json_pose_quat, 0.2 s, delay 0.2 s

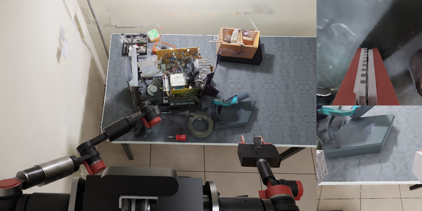R 308 -415 201, 76 -2 -65, -1 -100 2, 70. L 439 43 15, 11 4 -99, -37 93 0, 1. Camera -39 -47 1383, 38 2 -92, 2 -100 -1
{"right": {"position": [0.308, -0.415, 0.201], "rotation": [0.013, 0.908, -0.002, 0.419], "gripper": 0.070}, "left": {"position": [0.439, 0.043, 0.015], "rotation": [0.056, -0.190, 0.980, 0.010], "gripper": 0.001}}

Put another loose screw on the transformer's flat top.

{"left": {"position": [0.432, 0.039, 0.016], "rotation": [0.055, -0.248, 0.967, 0.012], "gripper": 0.000}}
